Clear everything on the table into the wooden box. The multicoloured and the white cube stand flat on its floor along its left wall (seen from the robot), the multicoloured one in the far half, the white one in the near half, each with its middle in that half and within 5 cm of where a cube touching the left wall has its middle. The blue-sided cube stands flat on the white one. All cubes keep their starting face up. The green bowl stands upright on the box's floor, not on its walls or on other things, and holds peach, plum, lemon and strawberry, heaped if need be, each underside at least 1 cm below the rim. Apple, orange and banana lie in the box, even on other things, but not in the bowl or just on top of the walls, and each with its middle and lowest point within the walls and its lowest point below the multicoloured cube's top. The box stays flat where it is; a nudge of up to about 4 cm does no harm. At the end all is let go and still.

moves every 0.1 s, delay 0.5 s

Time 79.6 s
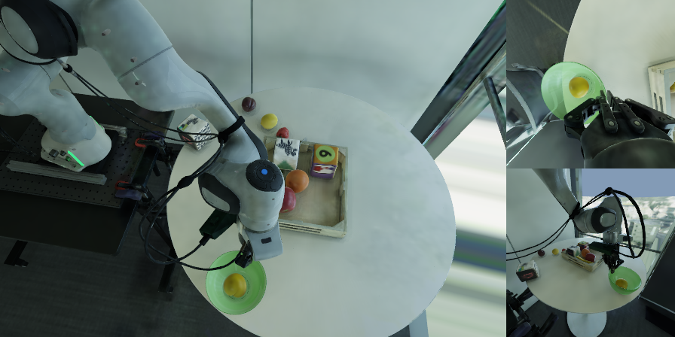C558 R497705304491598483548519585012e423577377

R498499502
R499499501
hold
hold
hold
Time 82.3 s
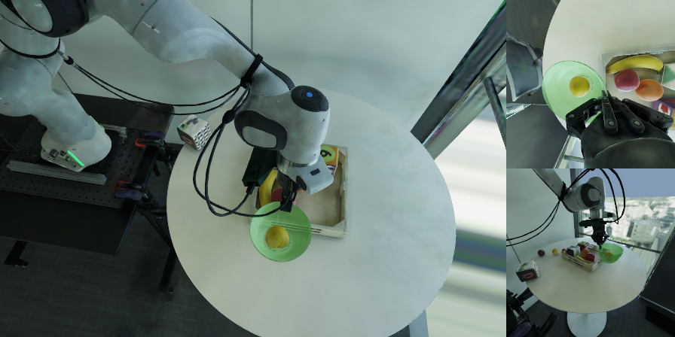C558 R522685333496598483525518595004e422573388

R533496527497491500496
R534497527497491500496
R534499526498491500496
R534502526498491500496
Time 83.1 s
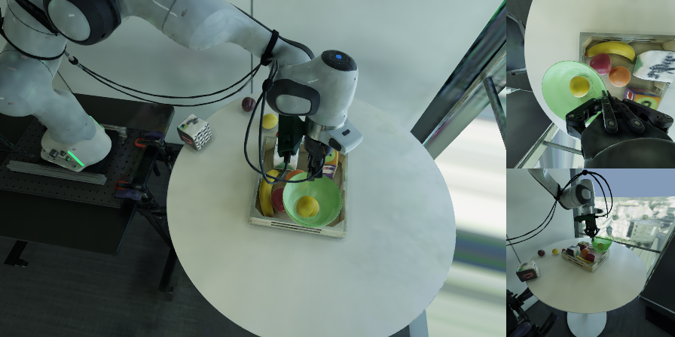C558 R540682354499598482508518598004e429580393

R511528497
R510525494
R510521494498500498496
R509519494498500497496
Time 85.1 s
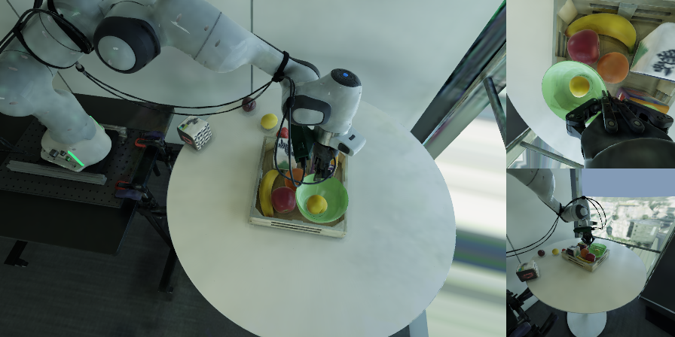C558 R548704364497598481497519598004e438598395

R497500500
R497500500
R497500500
R497500500
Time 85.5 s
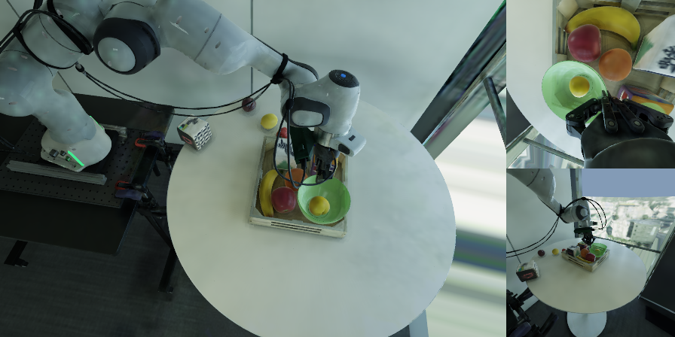C558 R550704363500598480498520598004e438598395

R497500501
R497500501
R497500501
R498500501
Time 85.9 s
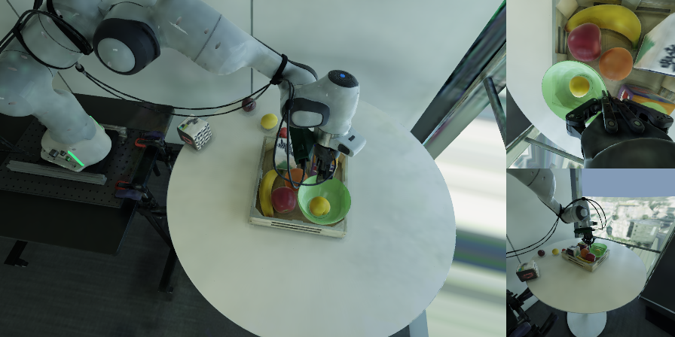C558 R550704363501598480499520598004e438598394

hold
hold
hold
R499499500500500501524
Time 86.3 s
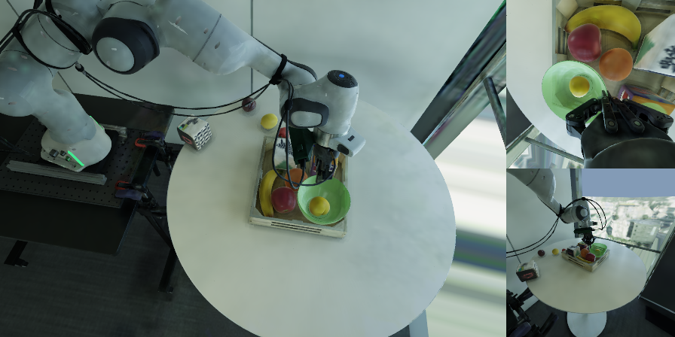C558 R550704363501598480499520598004e438597394

R499499500500500501524
R500499500500500501521
R501497500500500500512
R500484501
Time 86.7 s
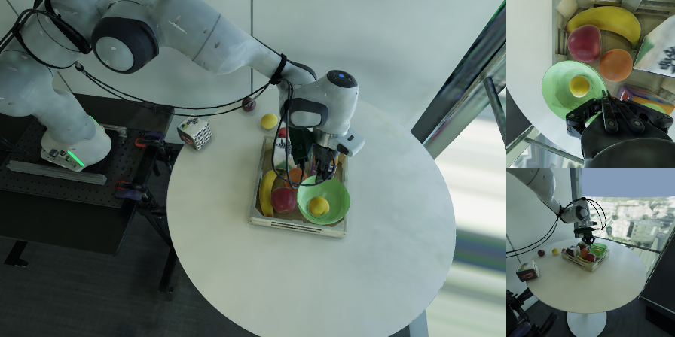C558 R550704363501598480499520598004e437597394

R500471502
R497464506501505500500
R494462510501508500500
R491468515502515500500
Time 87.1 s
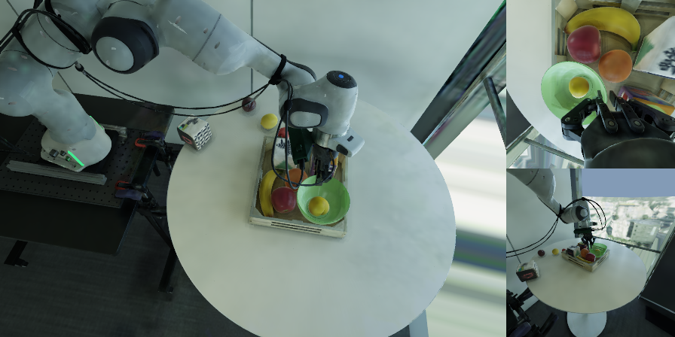C558 R549705363500598480498520598026e437597394

R489476519502521499500
R487484522503524499500
R486489524503526498500
R484492527503527498540
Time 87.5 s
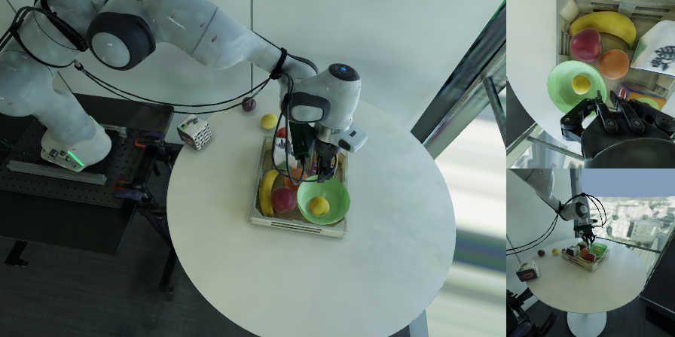C558 R550698364501598480501520598027e436594395

R483494529503527498540
R482495531503527498540
R481496533504528498531
R480497533504528498522
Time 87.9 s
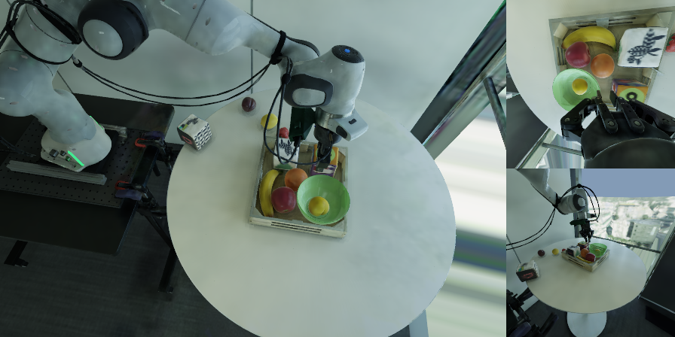C558 R548690369499598482520518596027e434589397

R480497532504528498512
R481497532503528498500
R482497532503527497500
R483498532503527497500
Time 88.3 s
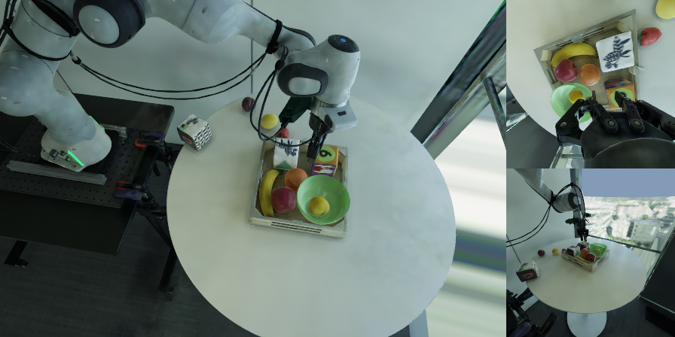C558 R544689377497599485546515588054e432586400

R484498532503527496500
R486498532503528495500
R487498531503528495500
R487498531504528495500
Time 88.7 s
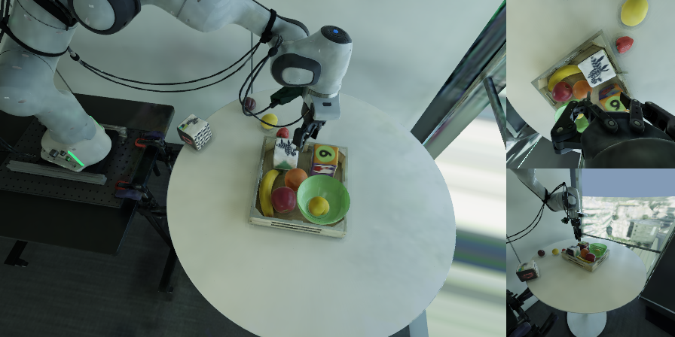C558 R539689388495599489568512572071e429582405

R488497530504527494500
R492497521503520495500
R493497518502518495500
R495497517502517496500
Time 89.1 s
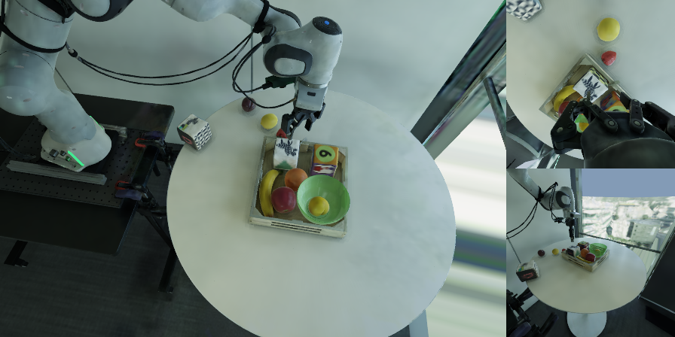C558 R534690398493599492585510551071e426578409

R496497516502516496500
R498497514502513496500
R500497512502512496500
R501497510502510496500
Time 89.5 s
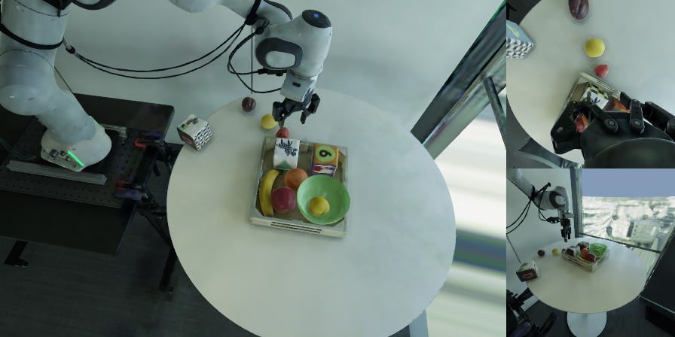C558 R529690407494600496595507530071e423575412

R502496509502510496500
R502496509502509496500
R502496509502509496500
R502496509502509496500
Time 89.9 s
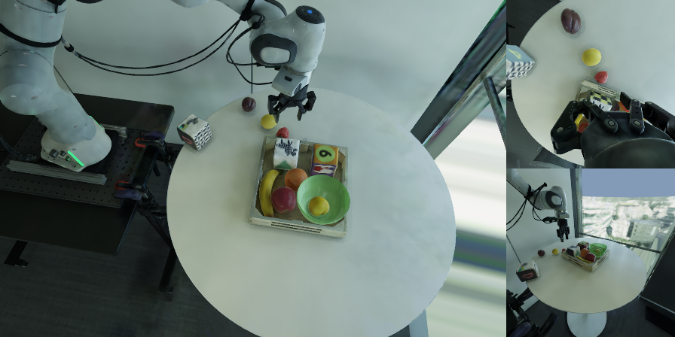C558 R527690412495600497599506516071e421573414

R503496507502507496500
R505496504502504496500
R506496502502503496500
R506496501502502496500
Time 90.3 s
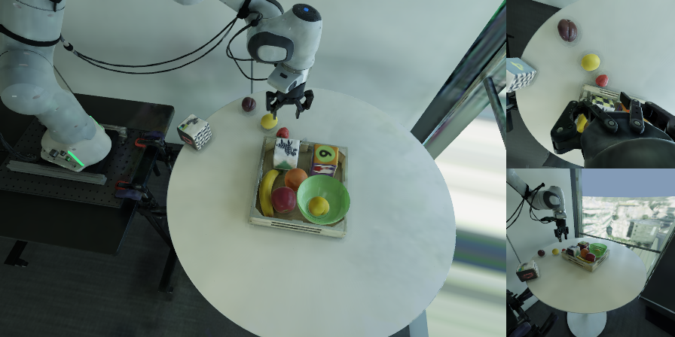C558 R525690414495600498600505508071e420572415

R507496501502502497500
R507496501501502497500
R506497501501501497500
R504498501
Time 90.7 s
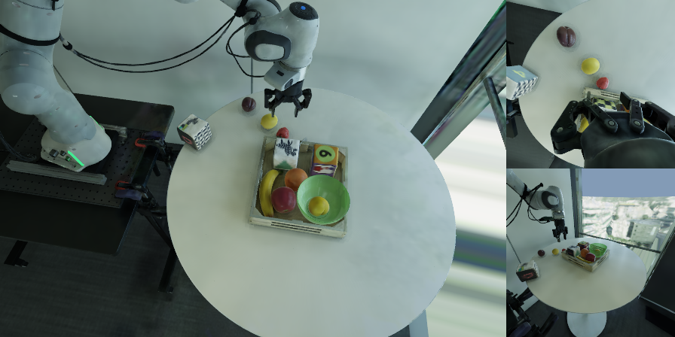C558 R524690416496600498600504503071e419572416

hold
hold
hold
hold
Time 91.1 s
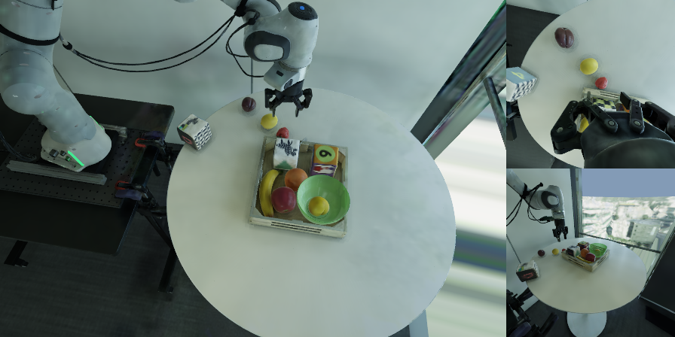C558 R525690416498600499600502501071e419571416

R501511499
R501521499
R503533498
R505542499
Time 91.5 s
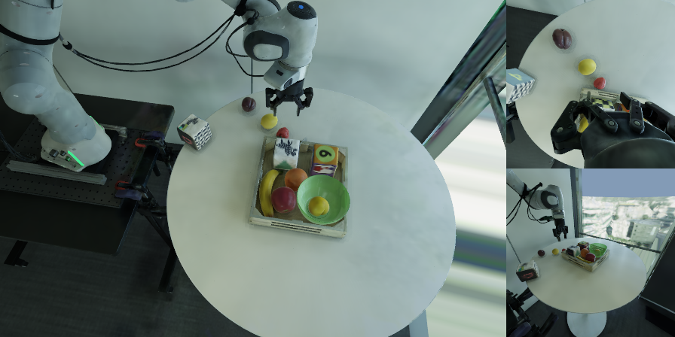C558 R526689416500600500600500500071e418571417

R507548499
R508549500
R508538500
R509533500
R510527501
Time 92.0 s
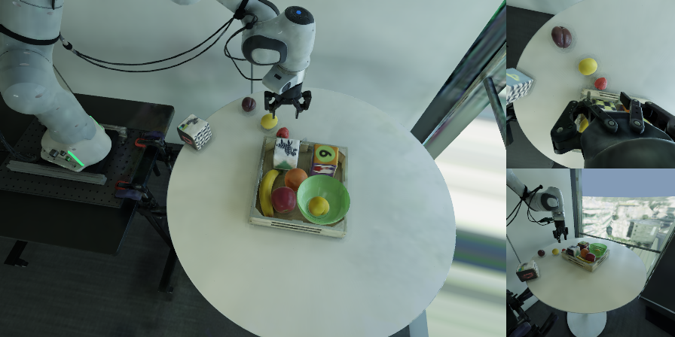C558 R525693416500600500600500500071e419572417

R510525501
R510523501
R511520502
R510518502
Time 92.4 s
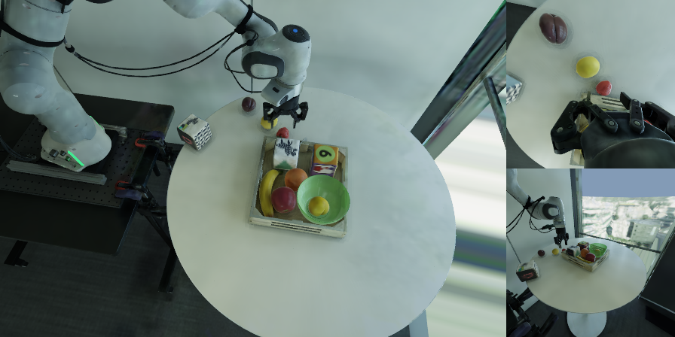C558 R525705415500600499600500500071e423577419

R509517502
R508517502
R508518502
R507518501
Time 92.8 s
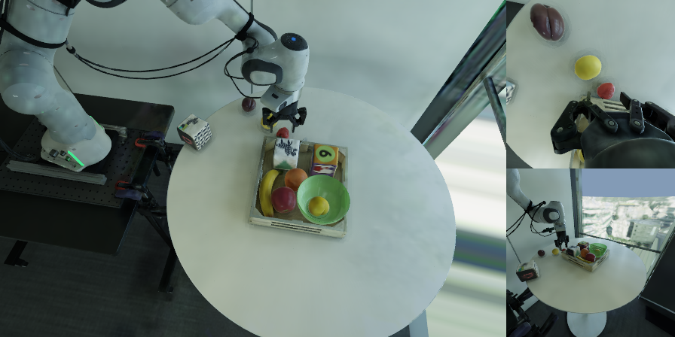C558 R524710415500600499600500500071e425579419

R507516501
R507513501
R508510502
R508509502
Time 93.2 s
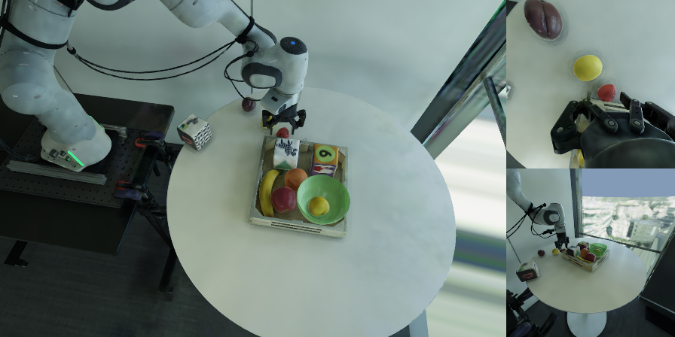C558 R524713415500600499600500500071e426581419

R508508502501499501460
R508508502501499501460
R507508501501500501460
R505506501501500501460
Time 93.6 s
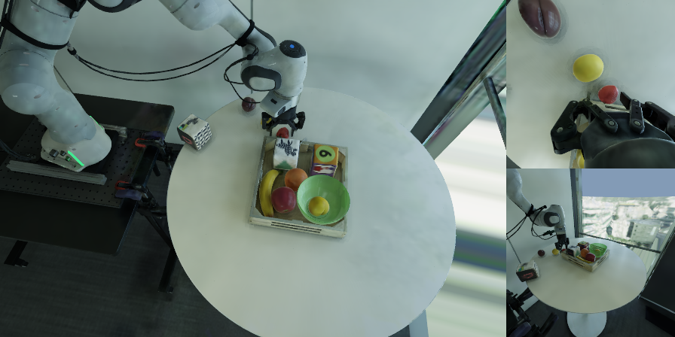C558 R524715415500600499600500500071e426582419

R503504500500500501460
R500503501500500501460
R497503501500500502460
R496503501500500502460
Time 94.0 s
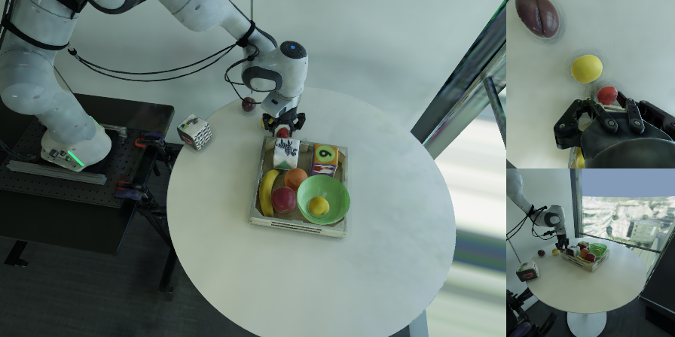C558 R525716415500600499600500501052e427583419

R496503500
R496503500
R496503500
R496503500
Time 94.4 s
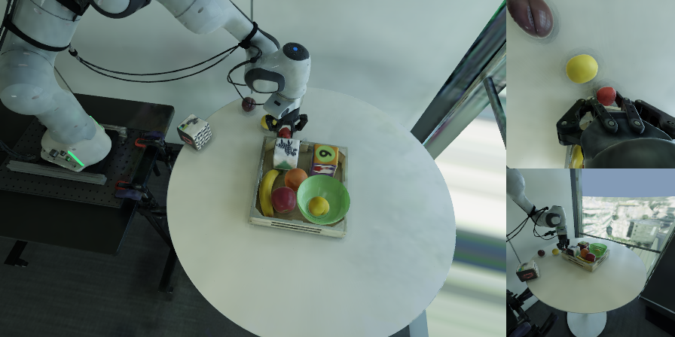C558 R527716415501600500600499501045e428584418

R496503500
R496503500
R496503500
R496503500
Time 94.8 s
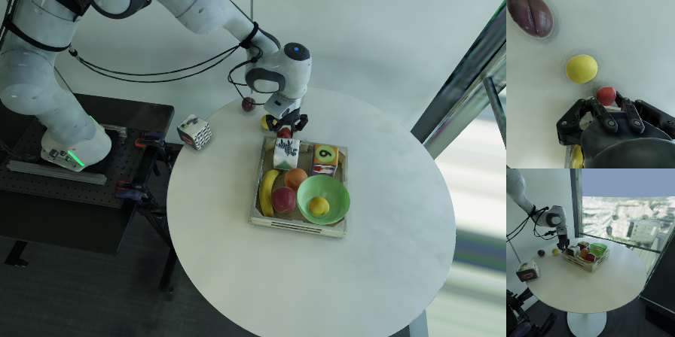C558 R527716415500600500600500501045e428584418

R496503500
R496503500
R496503500
R496503500
R496490500
R496476500
R496455500
R495434499
R495419494
R493412490
R494425480498498500490
R496440471498496500490
R499462462498495501490
R503478456498494501490
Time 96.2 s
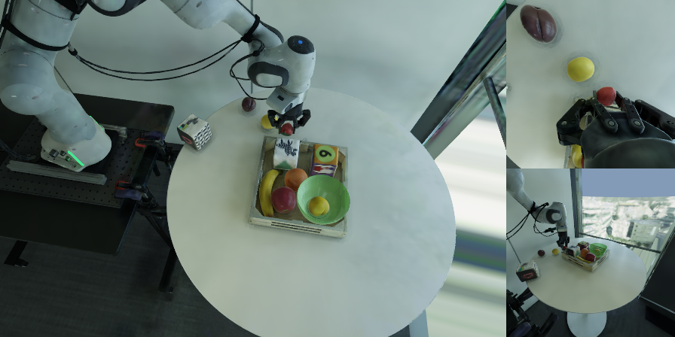C558 R529708416499600501600501501045e427581417

R506489452497494501490
R508494452497494501490
R511497454497495501490
R513499456497495501490
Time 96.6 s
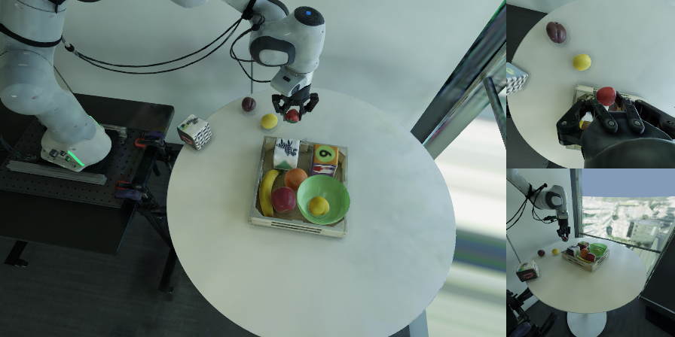C558 R531688411501600502600499504045e421573414

R515500457498495501490
R515500458498495501490
R516499458498495501490
R517499459499495501490
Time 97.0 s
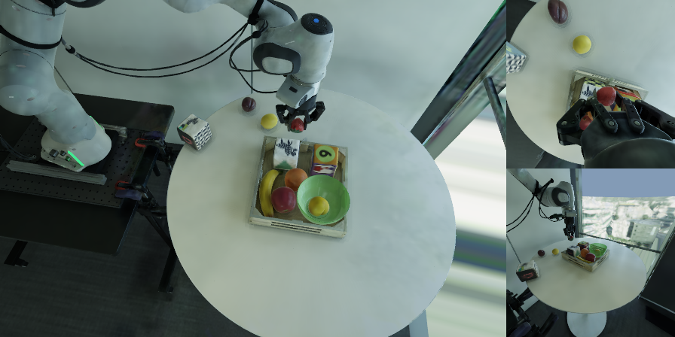C558 R533685398501600502600499509045e422573409

R517498460499494501490
R518498460499495501490
R518499460499495501490
R519499460500495501490
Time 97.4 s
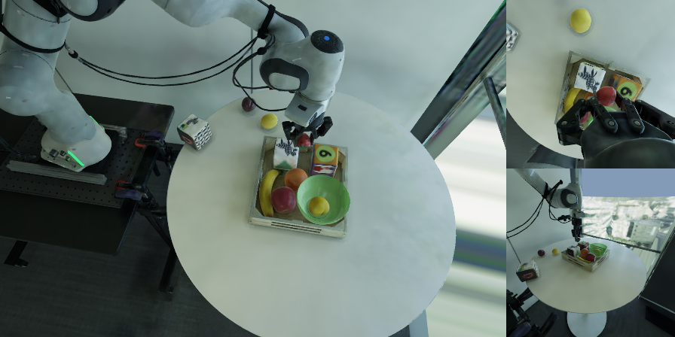C558 R537687384500600501599500514045e426578404

R519502461500495500490
R520505462500495500490
R517514468500496500490
R515519476500496500490
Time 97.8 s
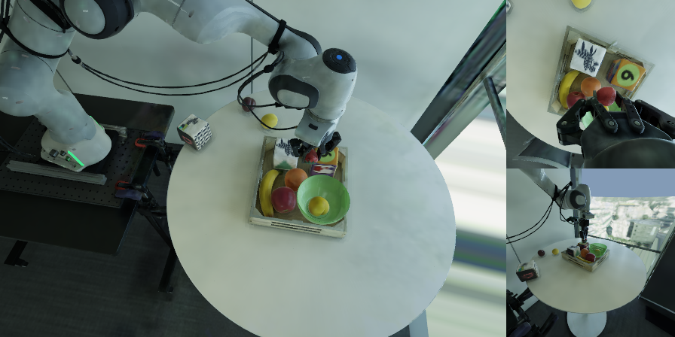C558 R542688371500600500598500519045e431583399

R512516487
R509516495
R507514501
R505512503
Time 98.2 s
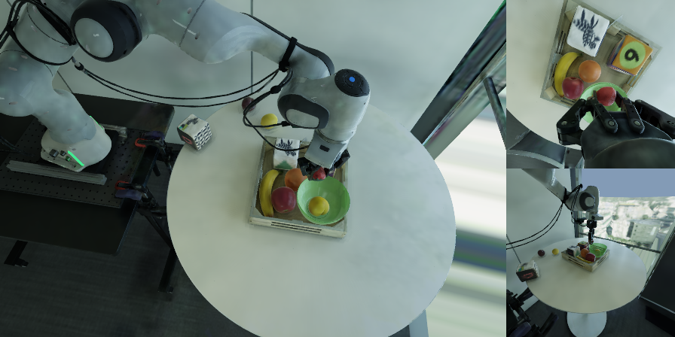C558 R546690358499600500597501524045e435591392

R504509502
R503506501
R503504500
R503502500
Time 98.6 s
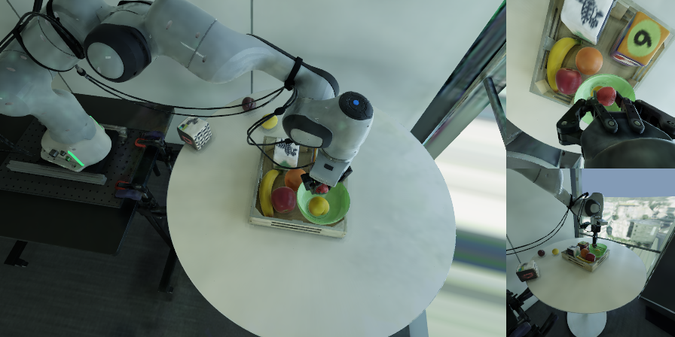C558 R548698352499600501596501527045e438599388

R504502500
R503503500
R503503500
R503501500
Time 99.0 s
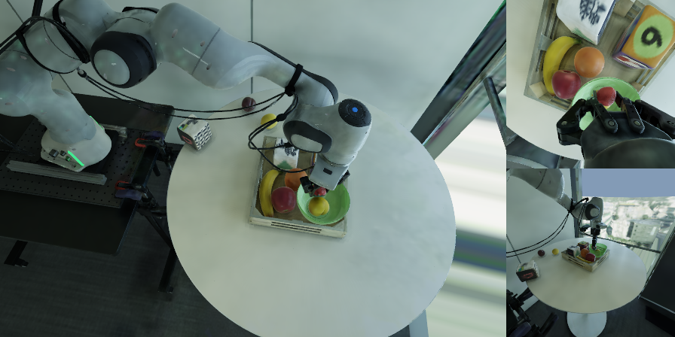C558 R547703353497600501596502527045e439602388

R503498500
R503495500
R503494500
R501494501
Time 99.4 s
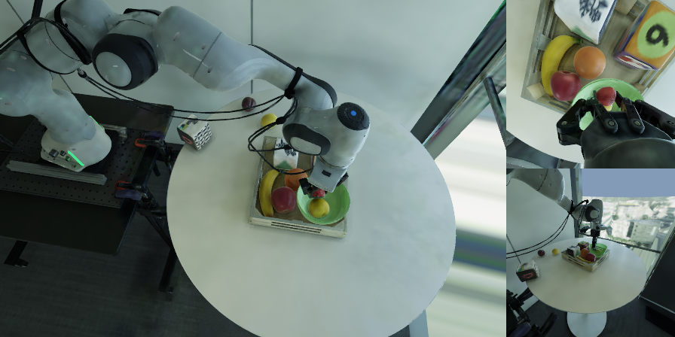C558 R547706353497600501596502527045e439603388

R499495502
R497496502
R496496503
R496496502
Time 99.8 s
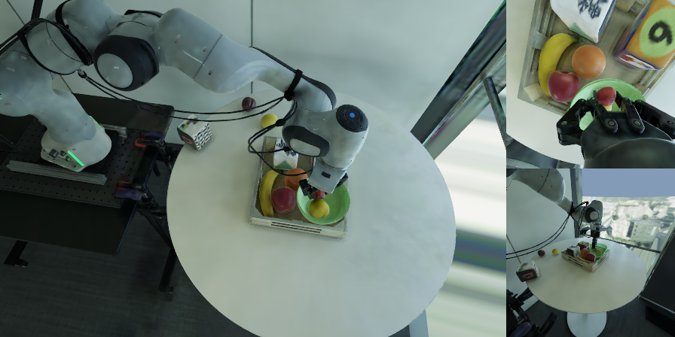C558 R548707353498600501596502527045e439604388

R497497502
R498498500
hold
hold
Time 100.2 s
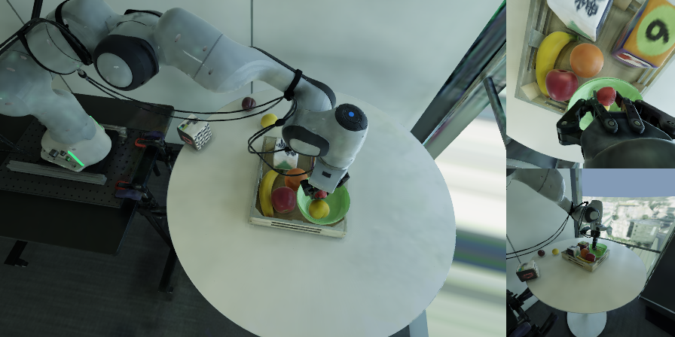C558 R549706353500600500596500527045e439603388

R500501498
R501501498
hold
hold
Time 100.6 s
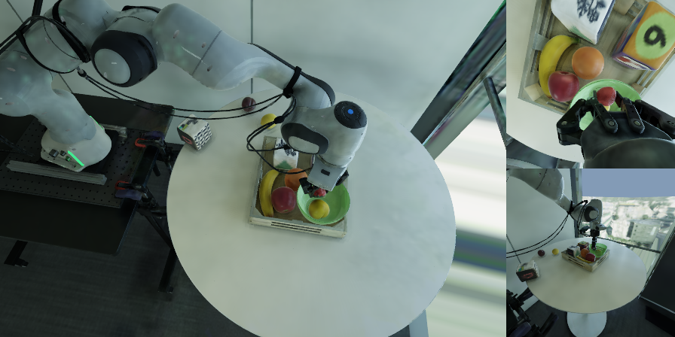C558 R548705354499600501596500527045e439602388

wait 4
R501501500499500500514
R501500500499500500512
R501486500499500500512
R500472500500501500506
R495456508500499500500
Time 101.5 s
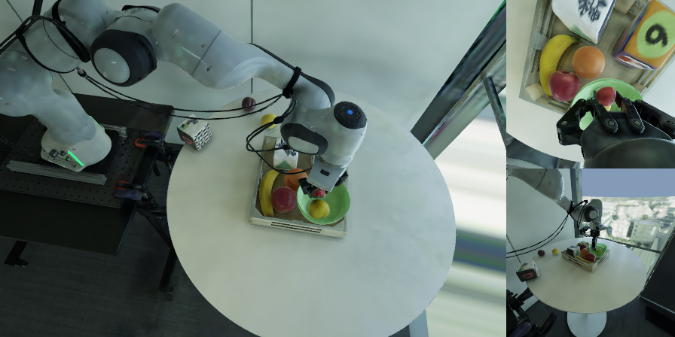C558 R548705353499600500596501527045e439602388

R489444517500498501500
R478451529501496503524
R468462537501494504524
R462479541500494504521
